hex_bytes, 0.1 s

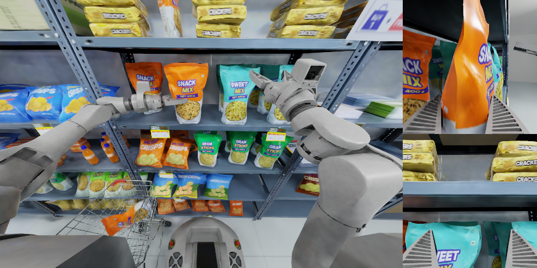R 259 39 503, 1 -29 96, 100 0 -1, 119. L -96 165 604, 94 -2 34, 34 2 -94, 77. Base. Camera 299, 0 54 84, 100 0 0

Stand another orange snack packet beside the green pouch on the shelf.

8008008008008008000007EB8008107FC7FD7F2724800800800
